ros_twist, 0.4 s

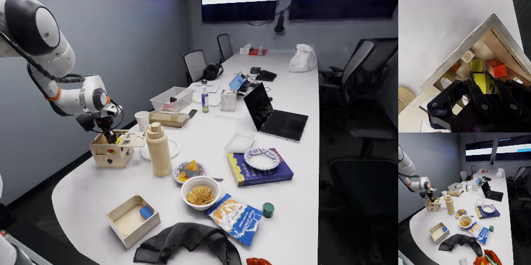R 563 339 100, 0 1 -100, 39 92 0, 28. Camera 27 -415 645, 76 38 -53, 42 -91 -5

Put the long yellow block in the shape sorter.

twist: {linear: {x: -0.001, y: 0.004, z: -0.001}, angular: {x: 0.00, y: 0.00, z: 0.00}}
gripper: {position: 0.000}
